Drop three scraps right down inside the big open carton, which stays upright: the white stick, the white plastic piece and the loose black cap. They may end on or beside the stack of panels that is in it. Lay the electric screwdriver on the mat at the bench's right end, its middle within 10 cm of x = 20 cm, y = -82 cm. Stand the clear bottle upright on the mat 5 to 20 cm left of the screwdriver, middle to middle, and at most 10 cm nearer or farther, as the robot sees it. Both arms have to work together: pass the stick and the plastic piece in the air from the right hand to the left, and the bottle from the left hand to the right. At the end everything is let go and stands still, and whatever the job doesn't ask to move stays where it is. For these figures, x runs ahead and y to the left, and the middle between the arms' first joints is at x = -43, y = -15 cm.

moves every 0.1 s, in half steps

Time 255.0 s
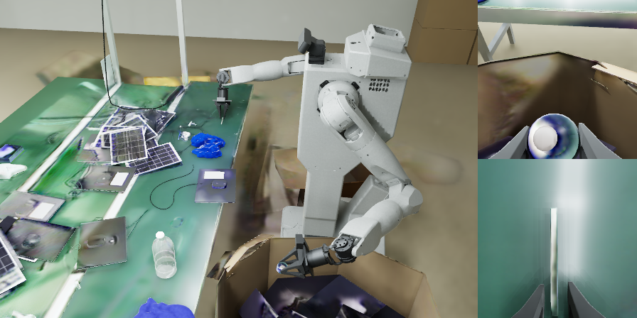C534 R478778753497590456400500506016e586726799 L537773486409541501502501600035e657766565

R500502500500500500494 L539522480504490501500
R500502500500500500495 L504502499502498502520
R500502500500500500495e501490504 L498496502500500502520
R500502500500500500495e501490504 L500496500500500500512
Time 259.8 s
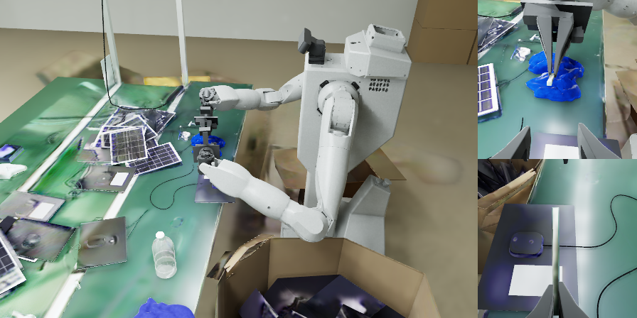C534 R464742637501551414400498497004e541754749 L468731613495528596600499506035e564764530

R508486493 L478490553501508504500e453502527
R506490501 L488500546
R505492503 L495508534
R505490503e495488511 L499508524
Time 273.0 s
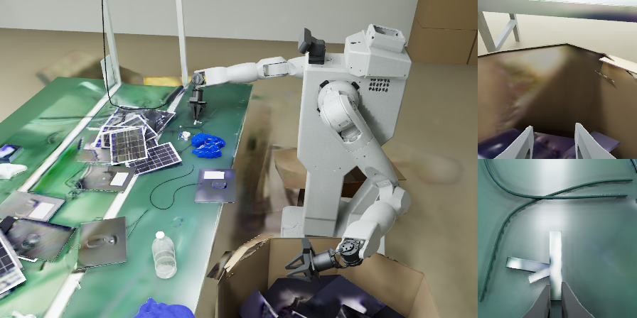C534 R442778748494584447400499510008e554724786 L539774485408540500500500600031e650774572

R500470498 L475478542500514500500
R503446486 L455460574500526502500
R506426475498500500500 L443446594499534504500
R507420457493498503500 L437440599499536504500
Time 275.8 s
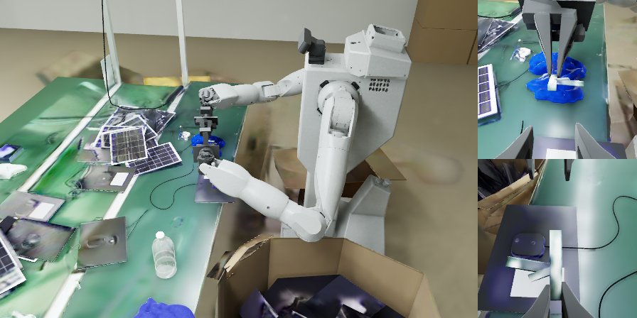C534 R465742637503551414400499496008e539746755 L467733617495528596600500506031e564767534

R503488497 L483498560
R502490502 L492502537
R501490504 L497506522
R501490504 L500502510
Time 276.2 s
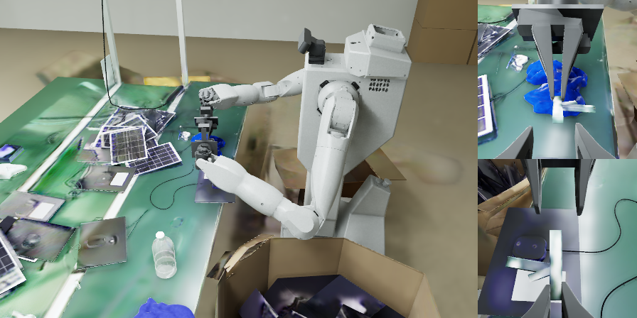C534 R465741636503550414400499496008e539746755 L466734624496527596600501504031e559768538

R503492505
R502494502
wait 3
L501502506
L504506511
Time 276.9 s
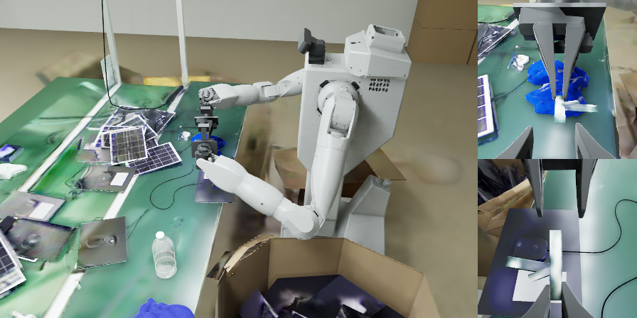C534 R465741636503550414400500496008e538746755 L466734624495527596600501505031e559769539

L504508519
L504510528
L502510527
L502506521
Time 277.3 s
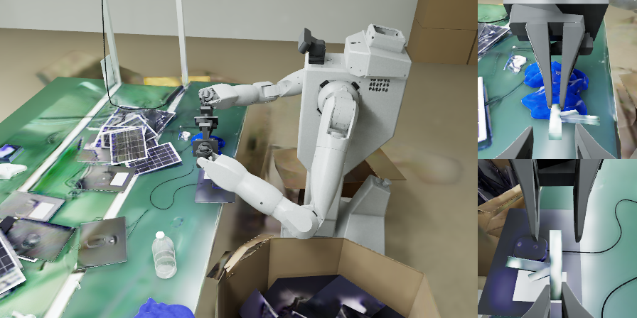C534 R465741636504550414400500496008e538746755 L467736629496527596600501504031e559770541

L501502515500500500496
L500502508
L499500504500500500494
L500502502500500500494
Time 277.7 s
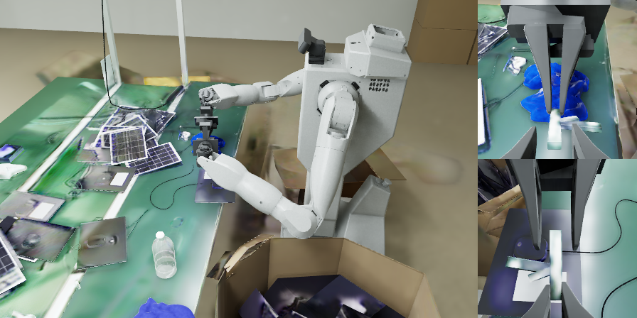C534 R465741636504550414400500496008e538746755 L467736630496527596600501504025e559770542

L500502500500500500494
L500502500500500500494
L500502500500500500494
L500500500500500500494
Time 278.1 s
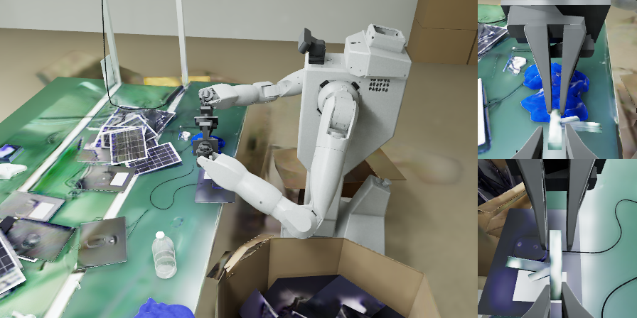C534 R465741636504550414400500496008e538746755 L467736630495527596600501504015e559770542

L500500500500500500494
L500502500500500500495
L500500500500500500495
L500500500500500500495
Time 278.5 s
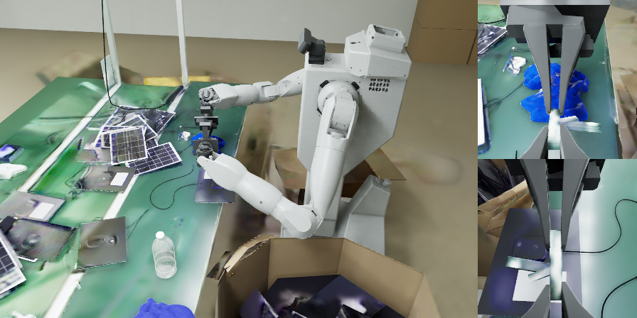C534 R465741636503550414400500496008e539746755 L467736631496527596600501504008e559770542

L500500500500500500495
L500500500500500500495
L500500500500500500495
R500500500500500502525 L500500500500500500507
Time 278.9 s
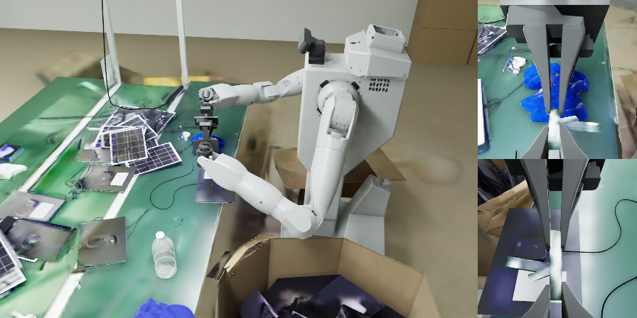C534 R465741636503550414400500496012e539746755 L467736631496527596600501504008e559770542

R500500500500500502525
R500502502500502500515
R498502502
Re499492506
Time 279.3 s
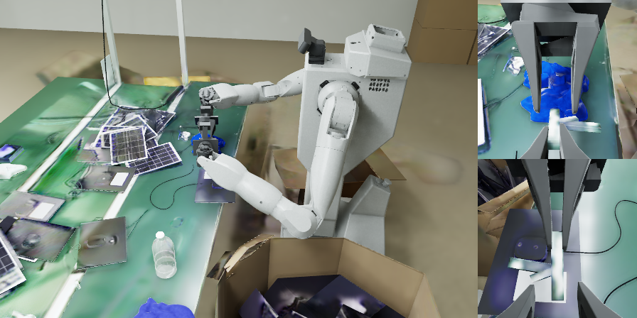C534 R465741636503550413400499496031e539746755 L467736631496527596600501504008e559770542

Re497492505
hold
R499488516 L501494488
R500480529 L502490474
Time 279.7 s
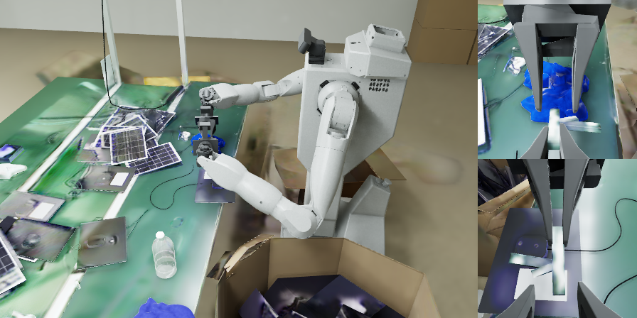C534 R466741638503550414400500496031e539745757 L466736630495527596600501505008e559770541

R490480565505502503500 L505486450500496500500
R479482596509504506500 L513484431
R470490618514508509507 L525496422498490498500
R466498626518510512507 L532504421497486497500
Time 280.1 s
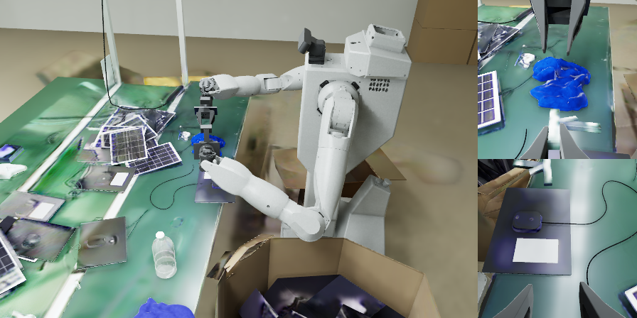C534 R462738656499556417400496499035e543739767 L468731615489527596599503511008e566768535

R465510632522510513509 L543516417497482497500
R463514633524512513506 L547524414497478495500
R460514637524514513508 L555528410499474496500e623508482
R462518637524512513505e539472547 L561530401499470496500e636510489
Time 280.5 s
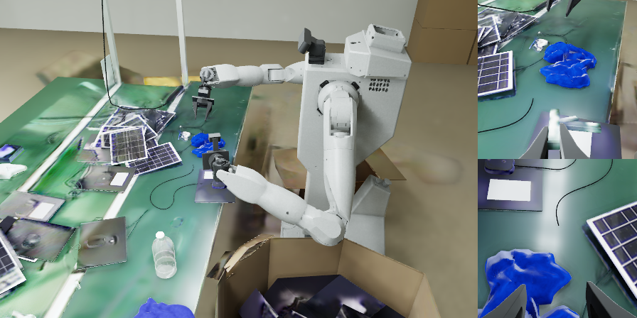C534 R454740682486568428401485505044e550731779 L475733600477529593597503524009e582768530

R464520637524512513508e538476541 L567532390499466494500e646510499
R463520633522512513506 L573534381497464493500e654508507
R467520634522512511508 L577534372497460493500e660506517
R464522637524512511506 L581536364497458493500e662502525
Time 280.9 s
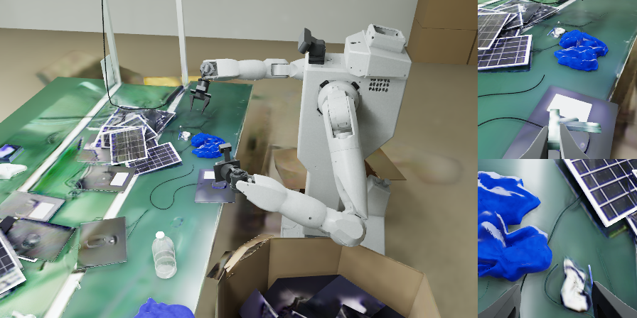C534 R447745708474577441404475509053e556726786 L483736585462529588592502539009e600770531

R464516636524512511508 L584538361497456495500e663500533
R464512636522514513506 L584538359497456495500e657498542
R464516636522514511500e526490520 L584538359497458495500e647496548
R466522636522516511500e523496515 L583538365497458495500e632494551
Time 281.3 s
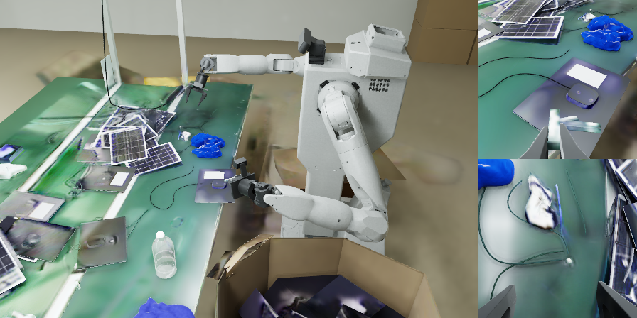C534 R439747736462582458408464513059e561722791 L494740562443531576580502560009e621770537

R467524632521516509500 L576538377497462493500e614494551
R472530629519516508500 L566536396499468494500
R469530632519516508500 L556534412499472496500
R469526634521516509500 L551532415498472498500
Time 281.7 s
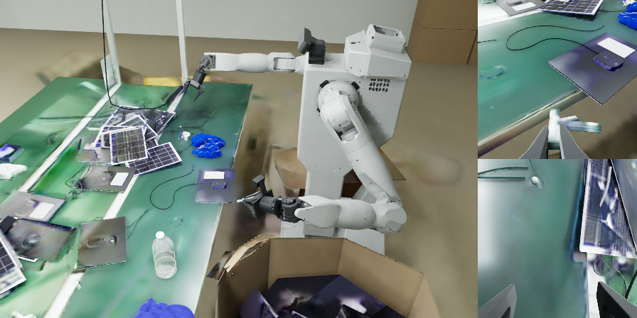C534 R432752762453584474412456517059e564720793 L507745541428534560564501577008e638769546

R469524634521518509500 L551538415500470498500
R469522630519518508500 L553546415501470496500
R468518630519516508500e493506494 L553550415501470496500
R467520632521516509500e486510489 L553548415501470496500e526512561
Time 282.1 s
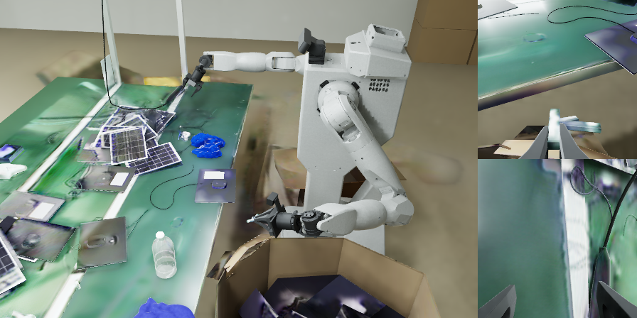C534 R426756791446584494417448520059e564720793 L517753523417536543547501588008e647769556

R466526628518516510500 L553548415501468496500e517516561
R466532617517514508500 L552548419501468496500
R469532604517514506500 L552546421500470498500
R469524596515512507500 L553548417500470498500
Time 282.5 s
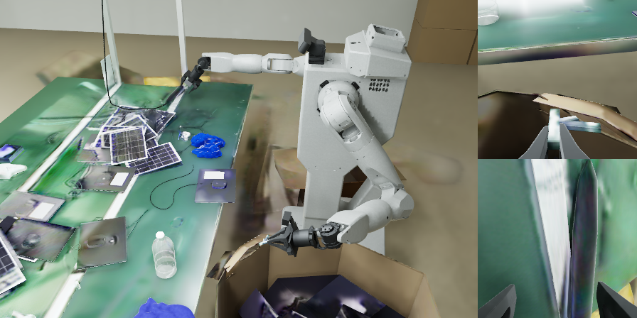C534 R421763816442581511422441521059e560721790 L527763506411538524526500597008e650771566

R468514573510508508500 L553546415500470498500e498514538
R467514558509508506500 L551548417501470496500e492516535
R475516531505504503500 L542540429500474498500
R481516504 L535534442500478500500
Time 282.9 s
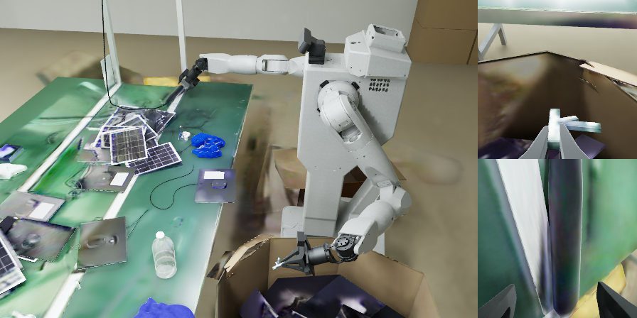C534 R416766827440578518425437522059e554722787 L537772490409541505506500600008e650773571

R485510493 L525522460500486500500
R489506494 L516512475500490500500
R494500499 L505504489
R496498501
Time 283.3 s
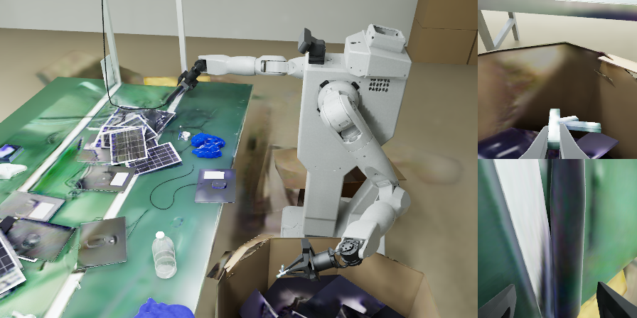C534 R414767826440578518425437522059e552722785 L539774485409541500500500600008e650774573

R496498499
R496498499
hold
hold
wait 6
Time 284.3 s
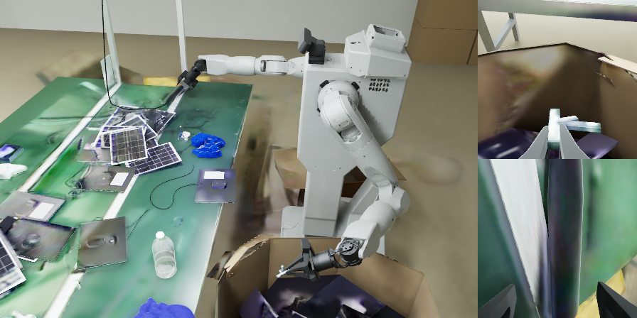C534 R414767826439578518425437521059e552722785 L539774485409541500500500600008e650774573

R493504496 L500500500500500500530
R485506495 L500500500500500500530
R475512491 L475492501499502504527
R470516489 L449486501501502506511
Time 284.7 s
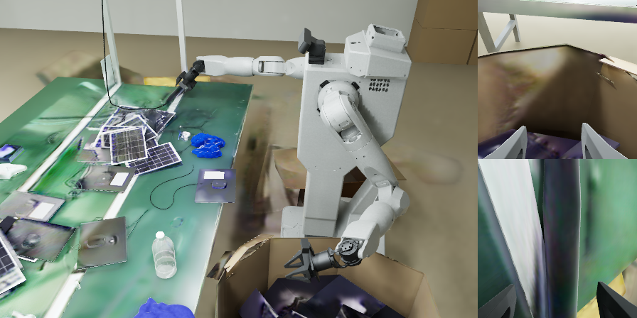C534 R411769826439578518425437521059e548722782 L538773485408539500500500600042e647775572

R471518492500502500495 L407474502501502513521
R475516493500502500495 L376462504500504516518
R480514498500500500491 L364458505500504518526
R485514501500500500494 L364460503500504518518
